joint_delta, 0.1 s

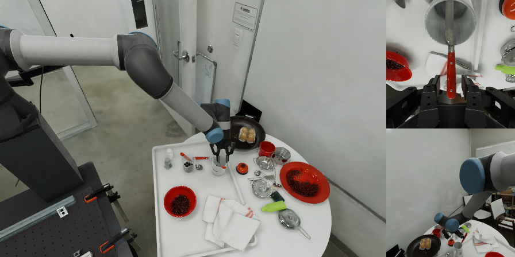R joints -202 8 45 -133 -128 -74, 660 -292 180, -36 -51 -78, 82 -57 0, 33. Camera 175 -684 1019, 42 56 -71, 80 -60 0

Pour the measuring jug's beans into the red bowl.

R500499503499500500501
